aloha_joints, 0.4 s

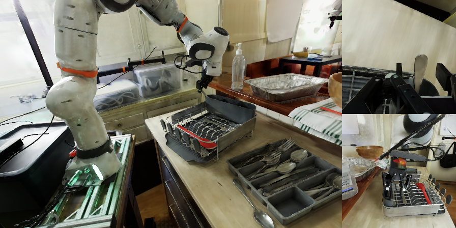R joints 7 19 19 -114 32 133 54, 523 356 200, -13 48 -87, 79 58 20, 48. Camera 283 -563 507, 4 90 -43, 99 -10 -11
[0.129, 0.331, 0.339, -1.986, 0.555, 2.325, 0.945, 0.58]

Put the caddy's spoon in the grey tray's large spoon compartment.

[0.151, 0.402, 0.353, -1.969, 0.575, 2.387, 0.940, 0.58]
